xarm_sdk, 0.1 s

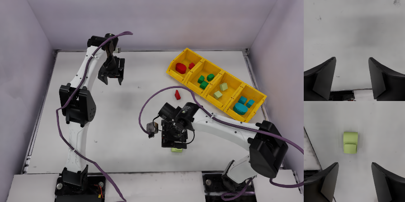R 164 -98 90, 1 18 -98, 100 -3 1, 58. L 440 186 134, 19 -5 -98, -6 -100 4, 60. Camera -149 25 952, 51 -2 -86, -2 -100 1
right.set_servo_cartesian([164.2, -98.1, 89.7, 179.5, -10.4, 88.5])
right.set_gripper_position(521)
left.set_servo_cartesian([440.3, 186.3, 134.3, 177.9, -10.9, -2.8])
left.set_gripper_position(537)

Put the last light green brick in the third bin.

right.set_servo_cartesian([155.6, -100.8, 66.2, 180.5, -8.8, 87.1])
right.set_gripper_position(517)
left.set_gripper_position(540)
